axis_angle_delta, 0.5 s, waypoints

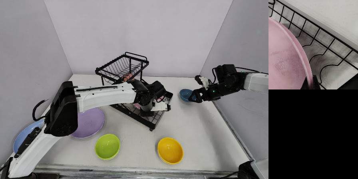R 369 -340 138, 44 30 -85, -33 93 15, 90. L 320 -76 87, 42 -22 -88, -90 3 -44, 6. Camera -90 4 591, 76 0 -66, 2 -100 1

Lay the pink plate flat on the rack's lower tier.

right position: 0.0 0.0 0.0; rotation: 0.22 -0.97 0.10 0.1; gripper: 8.9
left position: 0.1 -0.4 -3.3; rotation: 0.84 -0.54 0.00 1.8; gripper: 0.0
